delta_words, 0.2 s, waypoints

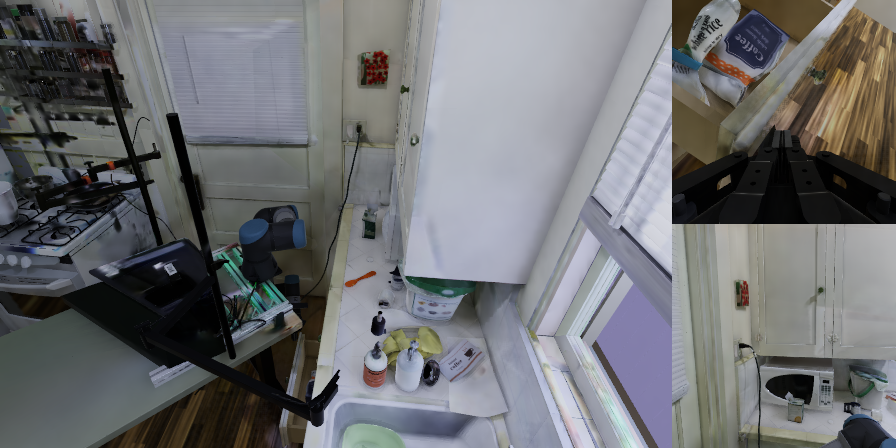R -204 1466 1103, 8 61 -79, -87 -35 -36, 2. Camera 1055, 0 58 81, 100 0 0

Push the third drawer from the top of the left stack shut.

R right 37 near 10 tipnear 1 ccw 4 tipright 4 close 1
